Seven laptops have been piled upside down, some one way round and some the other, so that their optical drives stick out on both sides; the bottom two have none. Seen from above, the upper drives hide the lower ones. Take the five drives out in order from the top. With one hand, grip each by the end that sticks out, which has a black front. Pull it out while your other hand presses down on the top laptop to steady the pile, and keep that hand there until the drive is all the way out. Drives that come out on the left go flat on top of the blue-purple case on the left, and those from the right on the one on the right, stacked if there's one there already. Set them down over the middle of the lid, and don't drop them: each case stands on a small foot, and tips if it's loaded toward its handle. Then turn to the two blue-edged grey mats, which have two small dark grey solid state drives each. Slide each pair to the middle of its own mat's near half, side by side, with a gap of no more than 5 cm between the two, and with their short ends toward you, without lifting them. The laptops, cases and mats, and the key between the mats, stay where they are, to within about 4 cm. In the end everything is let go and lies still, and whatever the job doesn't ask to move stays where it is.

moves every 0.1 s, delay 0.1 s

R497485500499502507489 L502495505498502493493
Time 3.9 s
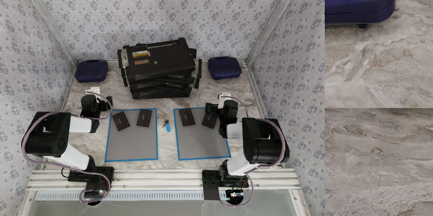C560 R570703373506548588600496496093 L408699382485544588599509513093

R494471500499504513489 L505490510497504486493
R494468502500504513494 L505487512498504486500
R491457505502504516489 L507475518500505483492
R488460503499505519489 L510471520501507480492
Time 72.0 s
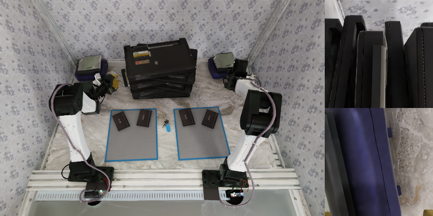C560 R589689410521565573494576435056 L432694412565502576500400503033

R472465492504494504487
R471469489501493504487
R468463487501492504493
R473467487501493504500
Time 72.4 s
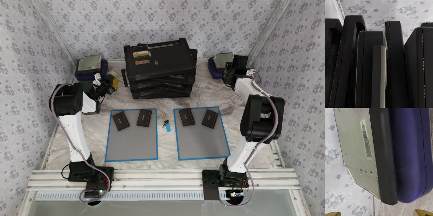C560 R582678410516559579497580440043 L432694412565502576500400503033

R472462488502493504488
R472460488501493503488
R468455487502491503493
R473461487501493503500
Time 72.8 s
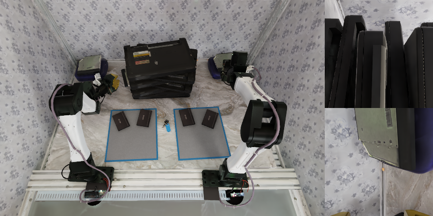C560 R575670409509557582500582443032 L432694412565502576500400503033

R472461487501492503488
R469463487500492503489
R464461486500490503494
R470467486500492502500
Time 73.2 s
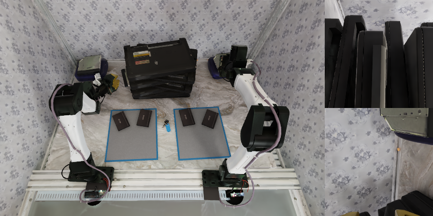C560 R568660409502554584503584446020 L432694412565502576500400503033

R468469488499492502492
R464472491498492502492
R457472494497490502500
R465481493497492502500
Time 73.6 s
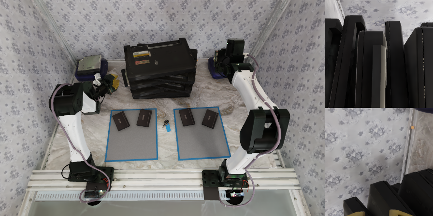C560 R560652408496552585505585448013 L432694412565502576500400503033

R466494497494493501500
R465508501490494500500
R457510506489493500500
R466511502490495500500
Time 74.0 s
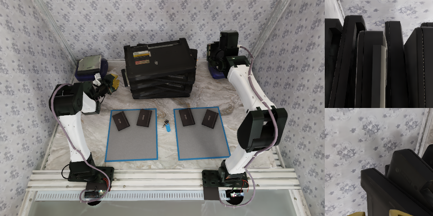C560 R547643411487550586510587451013 L432694412565502576500400503033

R468514502489496500500
R469514504488497500500
R462513509489497500500
R470515503489498500500
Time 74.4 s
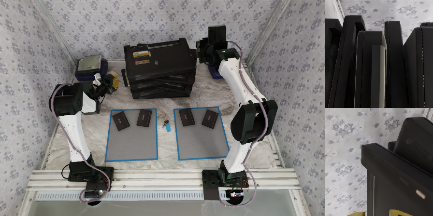C560 R535643415481553583514585449013 L432694412565502576500400503033

R472520501488499499500 L505500501
R473522503488499499500 L511500502500499500500
R472520506489499499500 L512500503
R479529500489500499500 L521500501500501500500
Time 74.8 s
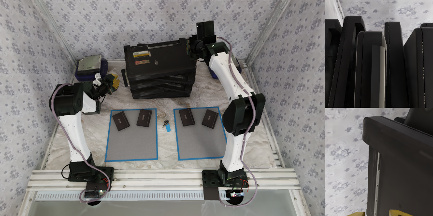C560 R524644419476555580518583447013 L433694412565502576500400502033

R491535494490502498500 L525500498500503500500
R501535491491504499500 L522500498500503500500
R504534493492504499500 L516500498500503500500
R504530491493504499500 L508500499
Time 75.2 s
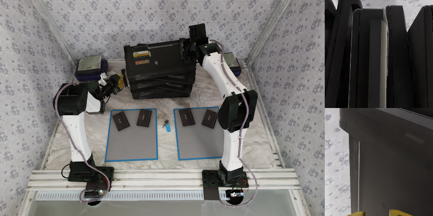C560 R519653420475561575520579442013 L440694411567502574500400502033

R504526491494504499500 L502500500
R504524490493504499500
R505532487489504498500
R506538485487504497500
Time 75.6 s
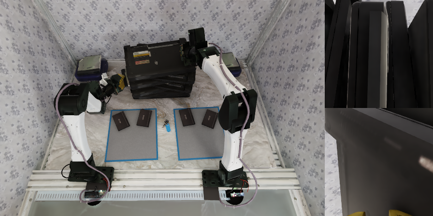C560 R519656420475560576520580443013 L441694411568502573500400502033

R506543483485504496500
R506547482484504496500
R507549481482504495500
R507552480482504495500
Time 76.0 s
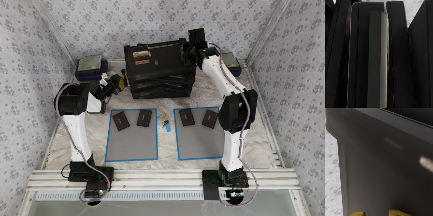C560 R519655420474560576520580444013 L441694411568502573500400502033

R507555479481504495500
R507558479480504494500
R508561478478504494500
R508561478478504494500
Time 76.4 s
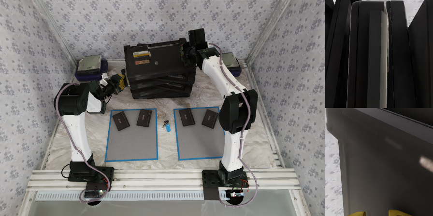C560 R519655420474559576520581444012 L441694411568502573500400502033

R508561478478504494500 L500500501500500500468
R508561478478504494500 L500500501500500500468
R508561478478504494500 L500500501500500500488
R508561478478504494500 L500502501499500499490
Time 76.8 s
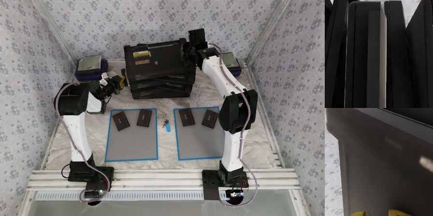C560 R519655420474559576520581444012 L441693411568501573500400502011

R508561478478504494500 L500502501499500499490
R508561478478504494500 L500502500499500499490
R508561478478504494500
R508561478478504494500
R508561478478504494500
R507561478478504494500
R508561478478504494500
R508561478478504494500
R508561478478504494500
R508561478478504494500
R507561478478504494500 L492501498
R508561478478504494500 L483500496
R508561478478504494500 L470500492
R508561478478503494500 L458500488
R508561478478504494500 L462500488
R508561478478504494500 L460501487
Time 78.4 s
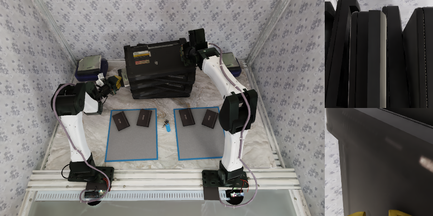C560 R519655420474559577520581444012 L435693409568500573499400501011

R507561478478504494500 L459500487
R508561478478504494500 L465500488
R508561478478504494500 L461500487
R508561478478504494500 L459500486
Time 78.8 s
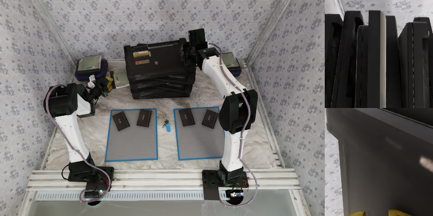C560 R519655420474559577520581444012 L424693407569500573498400502011

R508561478478504494500 L465500488
R508561478478504494500 L465498485
R508561478478504494500 L468496483500502501490
R508561478478504494500 L476496484500503501490
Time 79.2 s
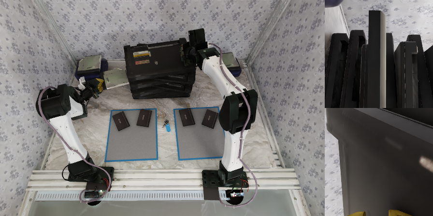C560 R519655420474559577520581444012 L411693405565500576498400502011

R508561478478504494500 L478474487500496502490
R508561478478504494500 L484452489500491502490
R508561478478504494500 L486441493501485502490
R508561478478504494500 L482444499502479502490
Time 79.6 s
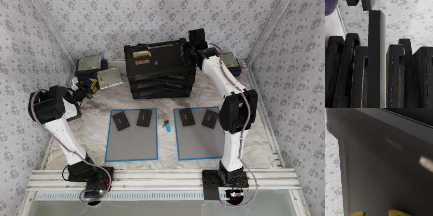C560 R519655420474559577520581444012 L405685401562500579497400502011

R508561478478504494500 L479471506498474501490
R508561478478504494500 L480495510493472499490
R508561478478504494500 L480507514493471499490
R508561478478504494500 L482507514494471500490
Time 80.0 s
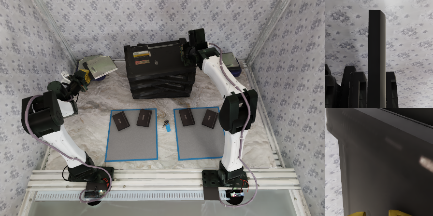C560 R519655420474559577520581444012 L400671403542497591498400498011

R508561478478504494500 L480504514497470501490
R508561478478504494500 L479499513498469502490
R507561478478504494500 L478496513499469503490
R507561478478504494500 L477495512499468504490
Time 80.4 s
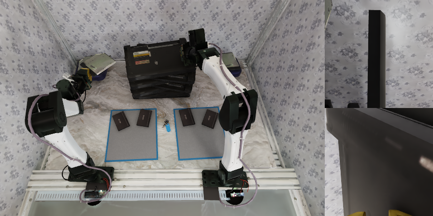C560 R519655420474559577520581444012 L398673409517501598496400502011

R508561478478504494500 L476493512500468504490
R508561478478504494500 L475490513500468505490
R507561478478504494500 L474487514501469505490
R507561478478504494500 L474488515501469505490
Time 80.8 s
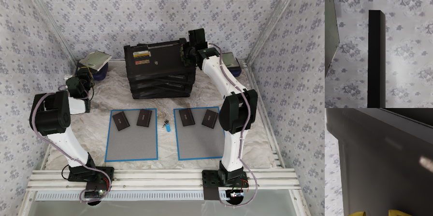C560 R519655420474559577520581444012 L395673412490503599496400503011

R508561478478504494500 L474494515499468504490
R508561478478504494500 L475503515497468503490
R507561478478503494500 L476512513494469503490
R507561478478504494500 L476516511492469503490
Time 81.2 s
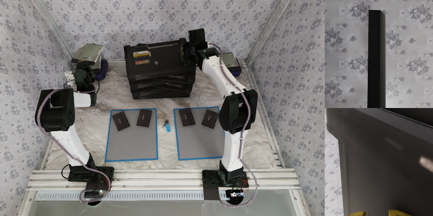C560 R519655420475559577520581444012 L391668418463499593497400497011

R508561478478504494500 L479524507488476502490
R507561478478504494500 L483529503487482501490
R507561477478503494500 L487532500486488501490
R507561478478504494500 L491528501488492501490
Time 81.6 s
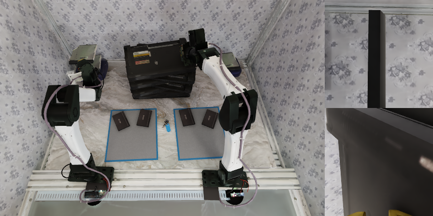C560 R519655420475559577520581444012 L386672420444503583497400502011

R507561478478504494500 L496525502489496501490
R508561478478504494500 L498521502491498500490
R508561478478504494500 L499520503492499500491
R507561478478504494500 L499520503492499500491
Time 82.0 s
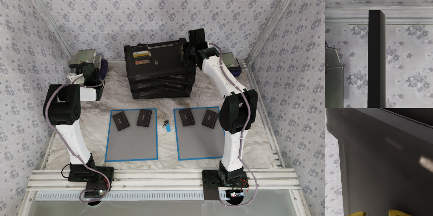C560 R519655420475559577520581444012 L385676420440509580496400508011

R507561478478504494500 L499521503491500500491
R508561478478504494500 L499520503491500500491
R507561478478503494500 L499519503492500500491
R507561478478503494500 L499516504493500501490
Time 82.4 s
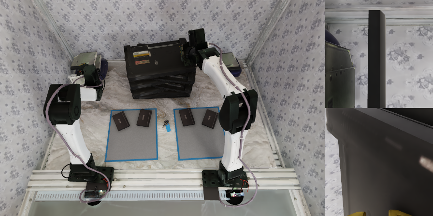C560 R519655420475559577520581444012 L385680419440513579495401512011

R507561478478504494500 L499514504494500501490
R507561478478504494500 L499511504495500501491
R508561478478504494500 L499509504495500501491
R508561478478504494500 L499509503496500501490
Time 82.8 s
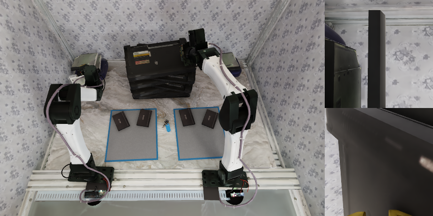C560 R519655420475559577520581444012 L385681419440515579495401514011

R507561478478504494500 L499509503496500501491
R508561478478504494500 L499509502496500501491
R508561478478504494500 L499506501496500501491
R508561478478503494500 L500503501
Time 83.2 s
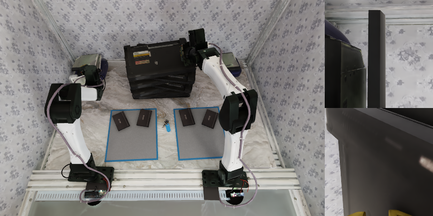C560 R519655420475559577520581444012 L385683420440517578494402517011

R507561478478504494500
R507561478478504494500
R508561478478504494500
R508561478478504494500
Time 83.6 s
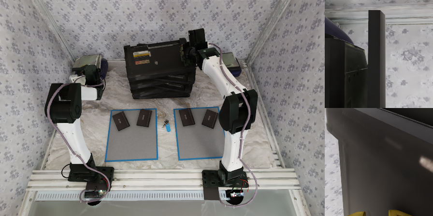C560 R519655420475559577520581444012 L385684420440518578495402518011

R507546480480503495500 L502501499496500497514
R506531482483503496500 L504502498491500494508
R506531482483503496500 L504501498492500494506
R505516486486504497500 L504498497490500490506
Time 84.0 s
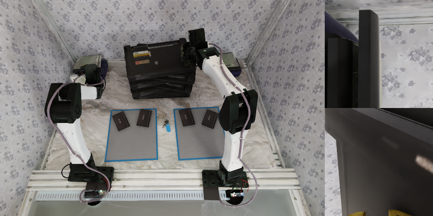C560 R520656419475561575520580443012 L385686421440523577493403524020

R504501490490504498500 L504493496488500488508
R503500492491503498500 L504490496491501489505
R503488494495503499500 L503489495489501487510
R502482495496504500500 L502492494486501486510
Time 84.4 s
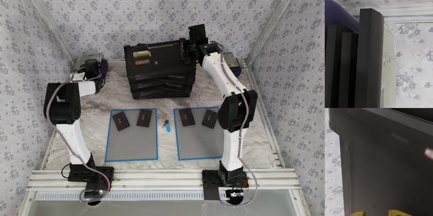C560 R520652419475562574520578441012 L386687422442536573486407535029

R502491495495504500500 L502491494489500488505
R503492487495501498500 L499492492488499487513
R504495479493499496500 L497496490485499486513
R505500466492496492500 L497496490484499484519
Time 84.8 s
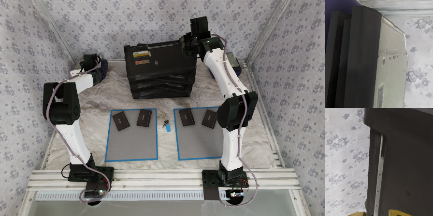C560 R519644419475559576520580444012 L387685423447550569478414546045

R505497454494492489500 L498501489483499484512
R505497443494489487500 L503516481483499487512
R504493436495487487500 L508528475485499490506
R503489442496487488500 L516532464489499494500
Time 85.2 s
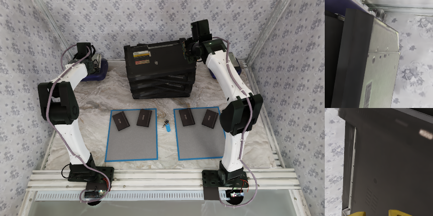C560 R521646410475565572530575442012 L387679424453561564469421553064

R502494447496487489500 L523527458494499497500
R502501453495488490500 L527517452498498499500
R502509450493487488500 L527493462501504502500
R502510447492486488500 L520478471502510504500
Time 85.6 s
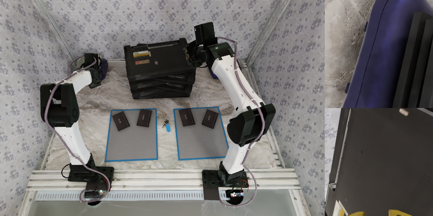C560 R522642400474566570542573446012 L392693412456571555467430564066

R502511445493485487500 L514478474498514505500
R503512446493485487500 L513488471493518506500
R504516449493485487507 L517496469489521506500
R504520453493485487507 L520501466486522506500
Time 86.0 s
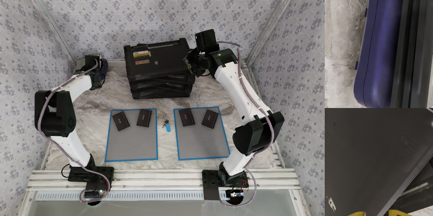C560 R523645388474572565558565451014 L399687405460569560480429568066

R504525456493485486510 L523502464485524506500
R503527458493484486507 L524503462484524506500
R504528462493484486510 L523505459484524506500
R504529465494484487507 L522507459483524506500
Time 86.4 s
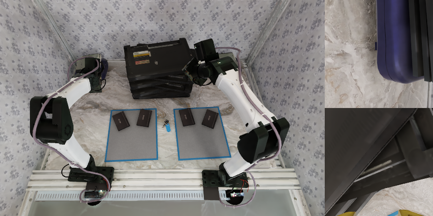C560 R524653380475577558572556458026 L405686399468573560500436577066

R505531468494485487512 L522509457482524507500
R504532470495484487509 L522510457482524507500
R502530474496484488512 L523512455482524507500
R502530477498484488508 L522513454482524506500
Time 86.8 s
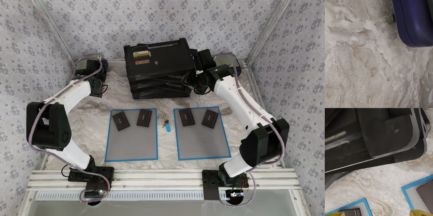C560 R525664373477584550583543466040 L411686391476579557523448582066

R502529479498485488512 L522515454482523506500
R503529479499485488509 L521516453482523506500
R504528481499485488513 L521518452482523506506
R506529482499485487508 L521519451482523506506
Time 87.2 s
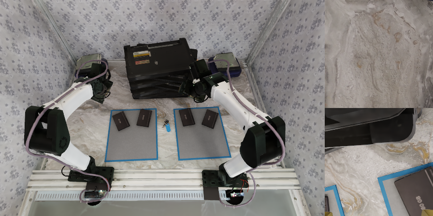C560 R525676368479588543592533478056 L418689383483585550545462581067

R507528482500486486512 L520520451483523506508
R507530483499486486509 L520521450483523506505
R507533482499486485513 L519522450483522507520
R508533483498486485508 L519522450483522507518
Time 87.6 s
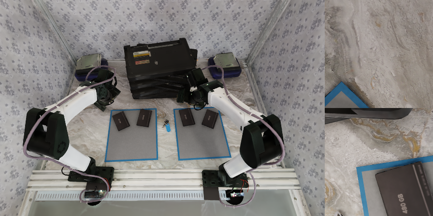C560 R525686365482590539597523492071 L426694373488590541565476572080

R508534483498487485520 L517521452483520506509
R508532485497489486516 L513519454484518505500
R508530486497491488509 L509517459486515505500
R508523488496494490500 L503513466489510504500
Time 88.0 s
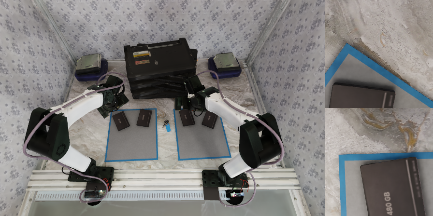C560 R526694362486591538599514505092 L433699365490594533580487559093

R508520488496495491500 L501512468490508503500
R507519488496496491500 L500512470490506503500
R507520486496496491500 L501512469490506503500
R508521485495496491500 L500512470490506503500
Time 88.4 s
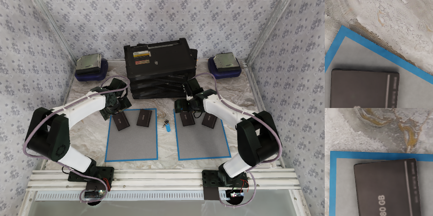C560 R526698361487592538599509510092 L436701361490595530585492552093

R509519486495497492500 L499513471490505503500
R509518487495497492500 L497513471490505503500
R508518486495497492500 L498513471490505503500
R508518485495498492500 L497513471489504503500
